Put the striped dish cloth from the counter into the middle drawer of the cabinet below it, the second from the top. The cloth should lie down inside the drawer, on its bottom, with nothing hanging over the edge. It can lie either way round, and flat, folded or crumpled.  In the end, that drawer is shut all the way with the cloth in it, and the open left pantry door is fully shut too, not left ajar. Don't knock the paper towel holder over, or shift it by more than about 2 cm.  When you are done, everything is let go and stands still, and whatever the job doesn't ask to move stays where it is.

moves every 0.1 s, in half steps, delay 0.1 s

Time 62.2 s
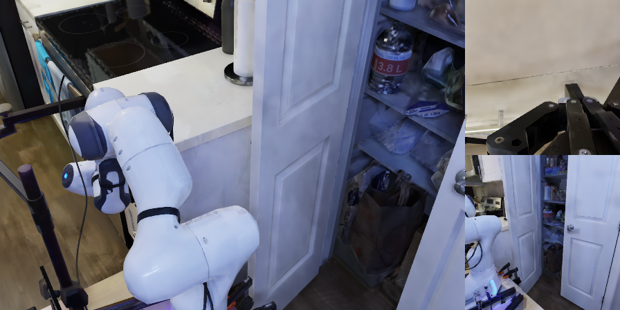C539 R430779543554569547549520415000e441640454

R488416404511504487500
R512386384516506482500
R521400402515504484500
R546390402515504484500
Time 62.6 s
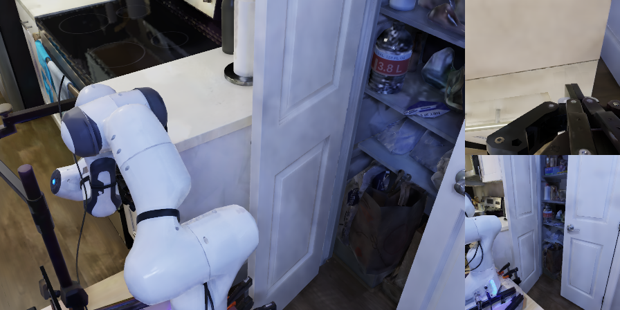C539 R429771535559564549549520415000e439634451

R567382405514506482500
R590370405514508480500
R569396423511506485500
R574390424509504485500
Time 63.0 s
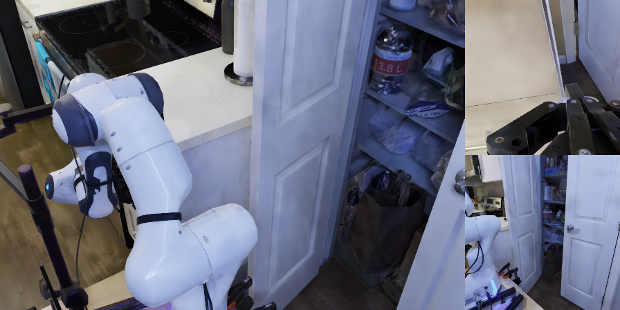C539 R437757526567555551548520415000e439623445

R582384426509504485500
R596372424508506482500
R608364428506506482500
R582396442503504489500
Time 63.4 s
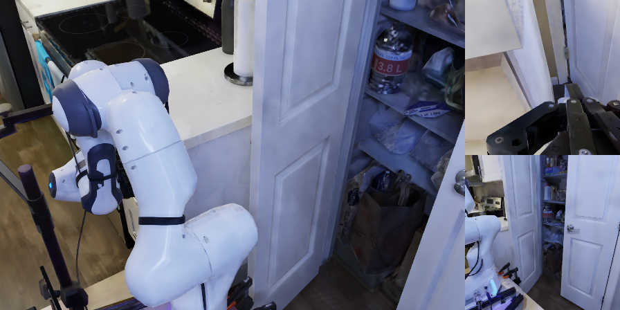C539 R448743520573547550547519414000e444612439

R587396445501504489500
R598392455499506486500
R613380459498510482500
R623372471495514481500
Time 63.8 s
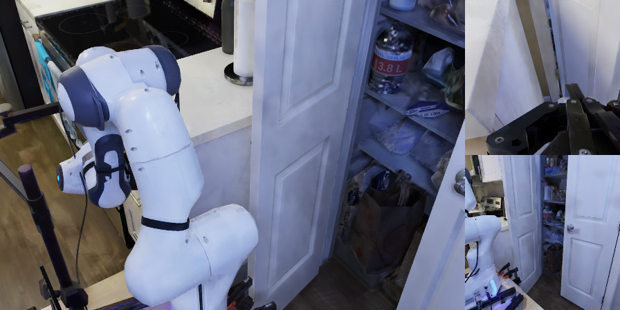C539 R461729516578541548545517412000e451602433

R627370481495518481500
R626374493494524483500
R624380500494528483500
R622388509494532485500
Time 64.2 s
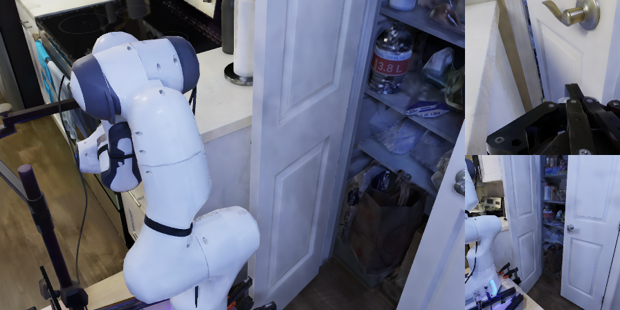C539 R479711518586533540538513408000e459595428

R616394518492536485500
R610400528492538485500
R608404537493540487500
R605408542493542487500
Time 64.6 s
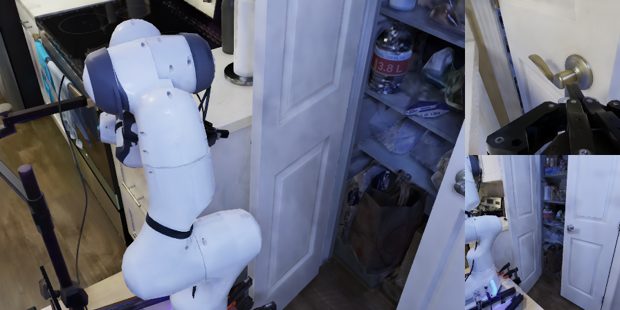C539 R498695524594525525523509403000e465593427

R602414547491544488500
R565450531492532492500
R529482516493522496500
R498508500493512498500
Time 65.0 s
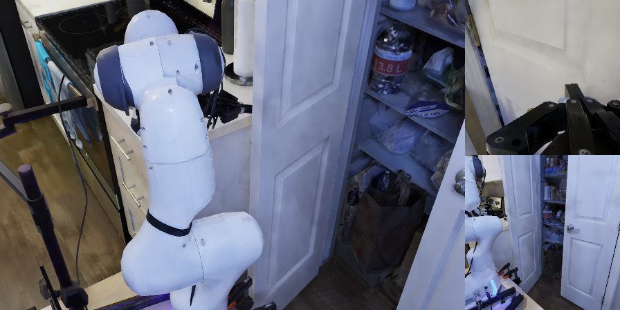C539 R515681531598520508507507400000e468595431

R485514489496508499500
R482512486496506499500
R484506484496506501500
R484502487
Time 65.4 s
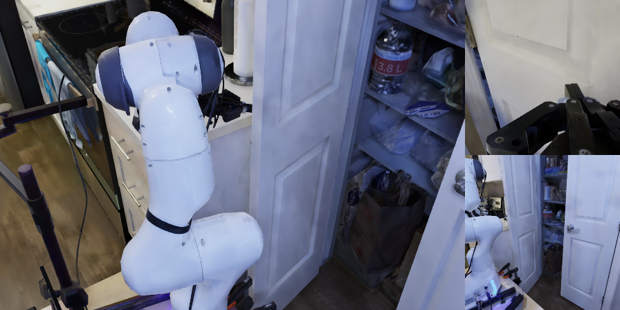C539 R515682532598519505504505400000e468597434

R490500492
R495500497
hold
hold
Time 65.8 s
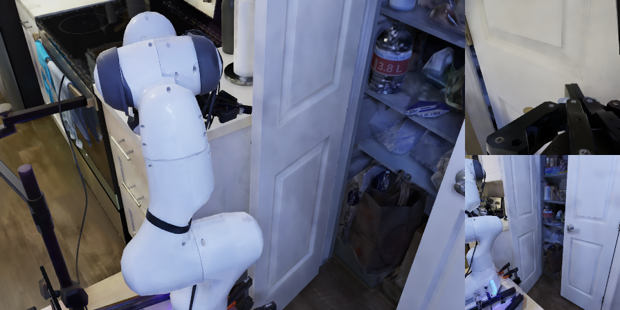C539 R513682530598520503502504400000e467597434

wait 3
R516500488
R529500476
R544500462
R556500451
R552496452
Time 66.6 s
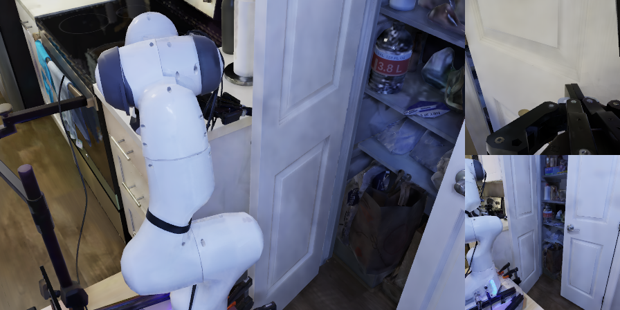C539 R516683528598519501501503400000e468597434

R545492458504494501500
R538490464507490502500
R535492467507490502500
R540496463507490502500
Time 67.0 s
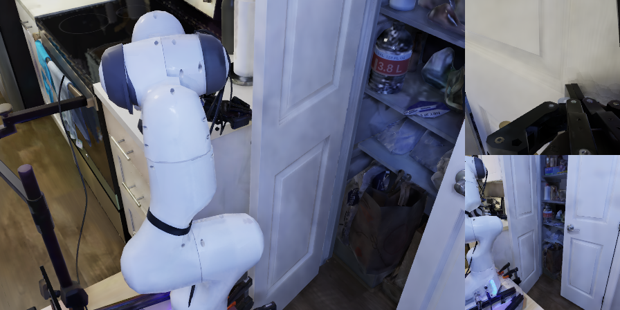C539 R522682523598519499499501400000e470595431

R550496454507490502500
R570496443507492502500
R585496435507492504500
R582498440507492504500
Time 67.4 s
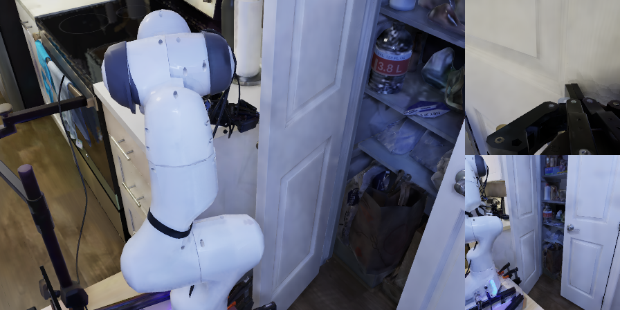C539 R528682518598518500500501400000e473592427

R585498437507490504500
R585498437507490504500
R585500437507488504500
R588500439507490504500
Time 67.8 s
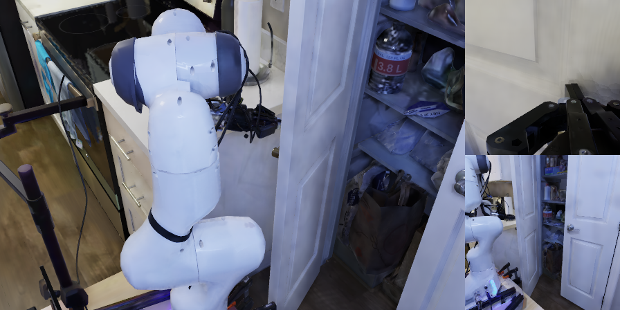C539 R540682511598519500500501400000e477589422

R592500440507490504500
R591500442507490504500
R592500446508490506500
R591502450508490506500
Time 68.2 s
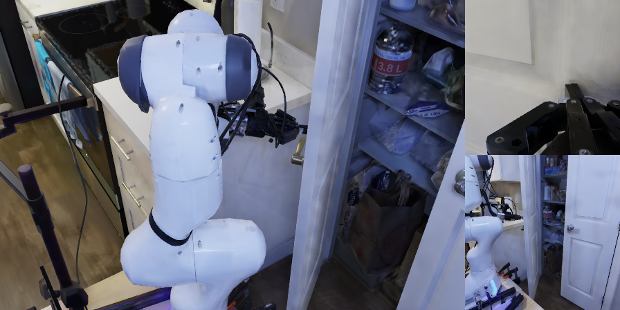C539 R554682505598519502502501400000e482587416

R589502453508490506500
R591504459505490505500
R590506463505490505500
R588506466506490507500
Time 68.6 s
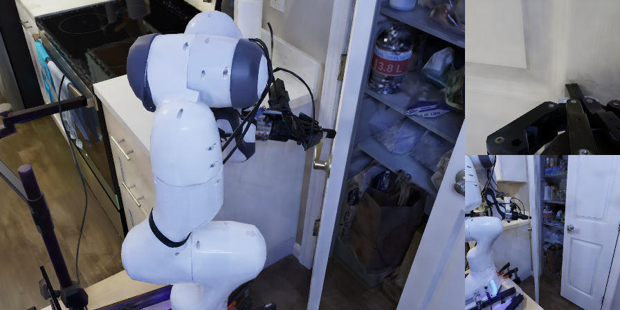C539 R568681500598519503503501400000e486585413

R590508471506490507500
R589508476506492507500
R590508482506492507500
R591506492508492506500
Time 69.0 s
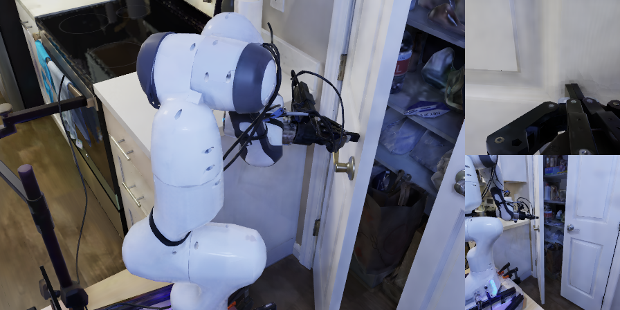C539 R583681496598520505505501400000e489585412

R593510499505490505500
R594514505505492505500
R598518513505492505500
R599520518505492505500
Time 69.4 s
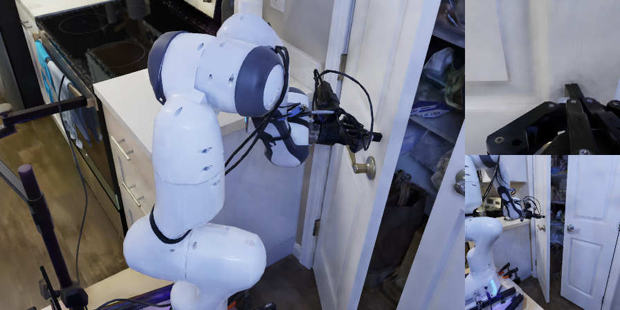C539 R597679495598521506506502400000e492586412

R598520523503492505500
R599520527503492505500
R600522531503492505500
R599522535503492505500
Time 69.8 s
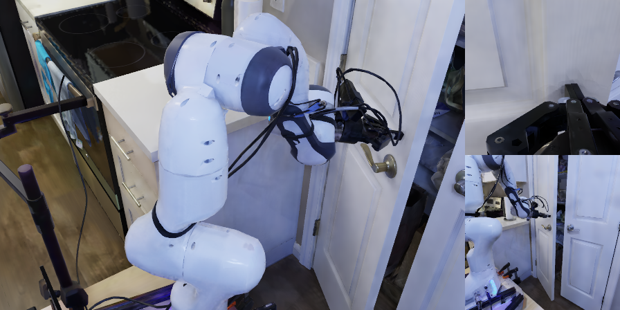C539 R611679496597521507507503400000e497589417

R598522539503492505500
R599522543503490505500
R593522543503490503500
R585522543501490504500
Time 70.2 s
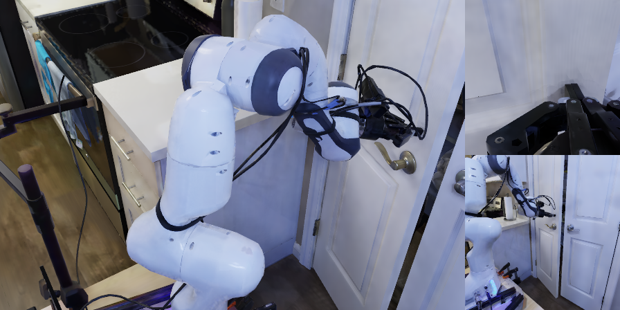C539 R625679500597522508508504400000e503593424

R574522541501492504500
R561522538501492506500
R548520533501492506500
R538520530500492506500
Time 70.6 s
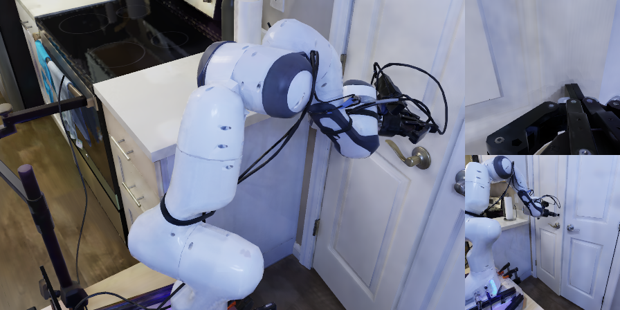C539 R635680505597521509509504400000e508598429

R531518523500494506500
R526518520500494506500
R521518517500494506500
R518518516500494506500
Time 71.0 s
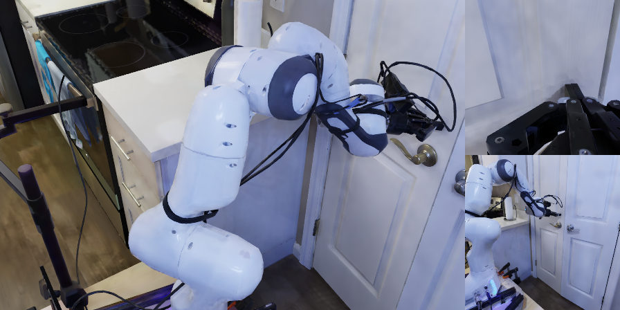C539 R640680508597521510510505401000e511601432

R516518515498494507500
R516518515498496509500
R513518511498496509500
R513518511500496508500
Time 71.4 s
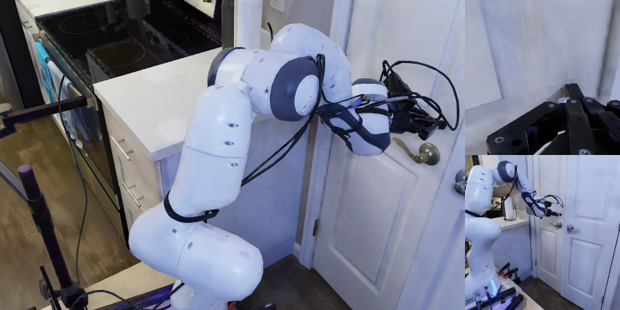C539 R642680509597521510510504401000e512602433

R513518511500494506500
R513518511500494506500
R513518511500494506500
R513518511500494506500
R513518511500494506500
R513518511500494506500
R513518511500494506500
R499514502500494506500
R484512492500494506500
R459504477500494506514
R434496461500494506508
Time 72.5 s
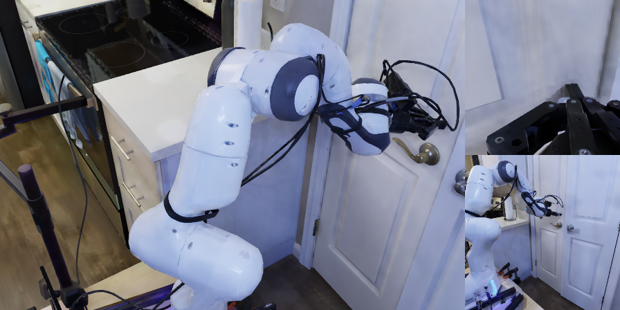C539 R642680509597521510509504401002e512602433

R434494459500494506505
R419476450501494504518
R410464444501496504522
R410464444501496504519
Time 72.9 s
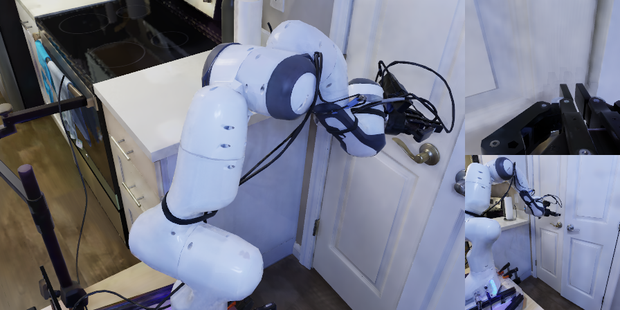C539 R637679505597523510510504401016e509598429

R398454437501496504538
R387444429500496502529
R377436421499494502540
R370432417499494502540
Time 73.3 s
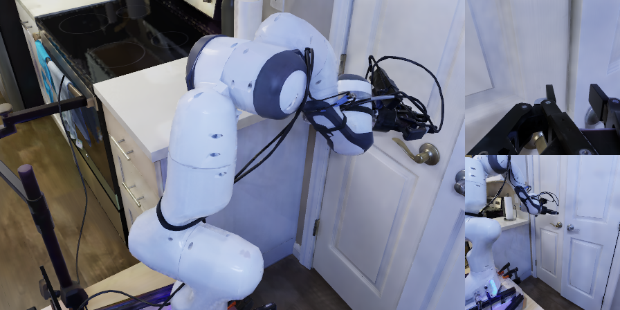C539 R627672499597523510509505401046e503591419

R396452431499494502537
R423474447499496502527
R448494464499498504518
R465508476499498502508
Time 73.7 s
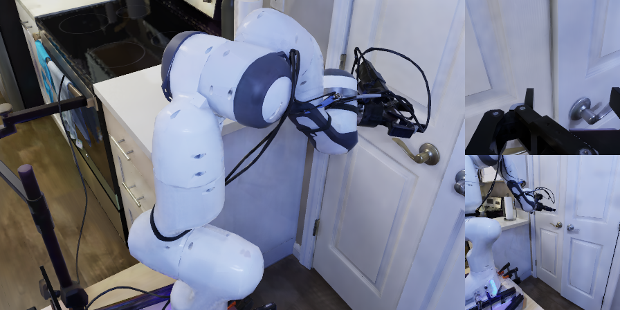C539 R616663492597522512511505401084e496585406

R471512484
R474512488
R477508491
R484500494
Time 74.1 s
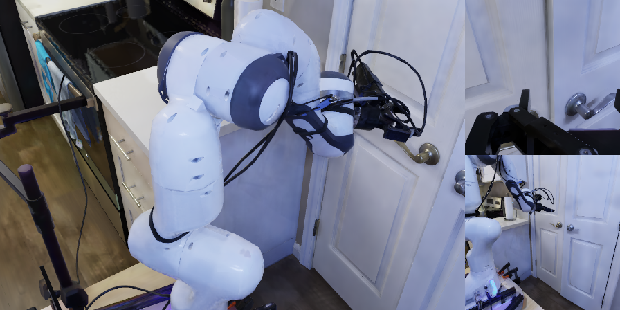C539 R614665490597523512511504401088e494584404

R493496496
R497496497
hold
hold
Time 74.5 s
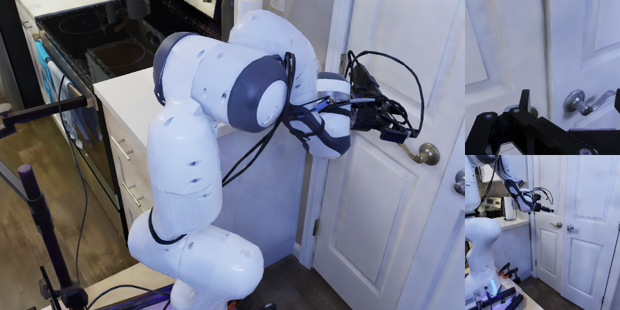C539 R612664489596523512511505401088e493584403

R505502503
R505502503
R505502503
R505502503
R505502503
R505502503
R505502503
